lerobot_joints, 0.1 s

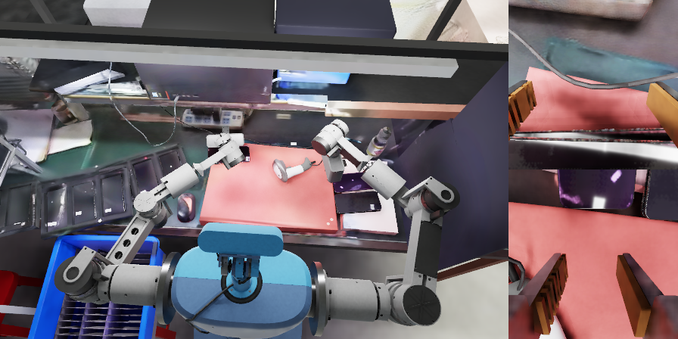R joints 13 75 -62 -89 -99 -53, 464 -280 127, 2 -10 -99, -98 -18 0, 30. L joints -3 110 -27 -59 69 -60, 617 126 85, 55 7 -83, 13 -99 0, 67. Camera -95 -32 1151, 48 3 -88, 6 -100 0
{"right_j1.pos": 13.1, "right_j2.pos": 75.5, "right_j3.pos": -62.4, "right_j4.pos": -89.4, "right_j5.pos": -98.7, "right_j6.pos": -52.8, "right_grip.pos": 44, "left_j1.pos": -2.5, "left_j2.pos": 110.0, "left_j3.pos": -26.6, "left_j4.pos": -58.9, "left_j5.pos": 69.3, "left_j6.pos": -60.4, "left_grip.pos": 99}

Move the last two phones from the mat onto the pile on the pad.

{"right_j1.pos": 13.1, "right_j2.pos": 75.5, "right_j3.pos": -62.4, "right_j4.pos": -89.4, "right_j5.pos": -98.7, "right_j6.pos": -52.8, "right_grip.pos": 43, "left_j1.pos": -1.4, "left_j2.pos": 110.8, "left_j3.pos": -24.9, "left_j4.pos": -58.2, "left_j5.pos": 68.3, "left_j6.pos": -60.0, "left_grip.pos": 100}
